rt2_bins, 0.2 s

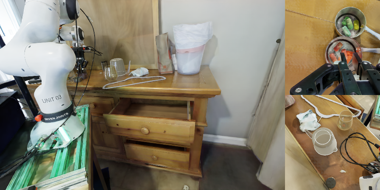R 45 622 56, -16 -32 -93, -95 32 5, 18. Camera 202 -590 352, 24 86 -45, 94 -32 -9

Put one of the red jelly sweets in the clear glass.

0 128 127 127 128 128 128 203
